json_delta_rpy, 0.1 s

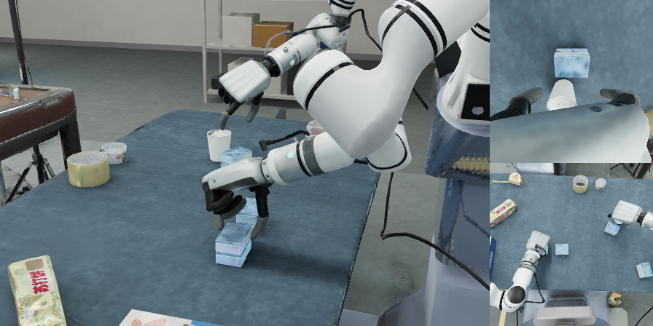R 474 -256 120, 23 -11 -97, 44 90 0, 77, tips -2 82 137, -10 147 144, -16 84 81, -32 81 71, -50 77 73. L 353 112 44, -5 -16 -99, 97 -26 0, 57, tips 11 90 126, 29 138 142, 29 87 84, 40 81 67, 53 86 53. Camera 107 864 474, 28 -89 -36, -96 -30 0

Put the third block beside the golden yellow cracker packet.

{"right": {"grip": 0.83}, "left": {"position": {"x": 1.1, "y": -3.2, "z": 5.8}, "rotation": {"roll": 0.6, "pitch": -1.0, "yaw": -2.8}, "grip": 0.67, "index": {"index_x": -0.1, "index_y": 1.0, "index_z": 0.1}}}
